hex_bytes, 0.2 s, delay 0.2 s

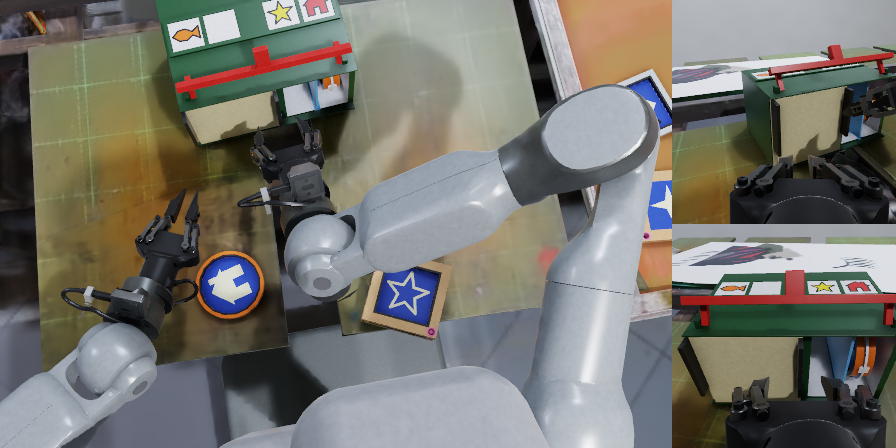R -89 1027 410, -26 56 79, 96 2 30, 61. L -222 1024 297, 19 37 91, 98 0 -20, 19. Camera 1153, 0 97 24, 100 0 0

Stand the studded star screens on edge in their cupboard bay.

7AB90672B9978CB77C4E7800800800800800800CA4
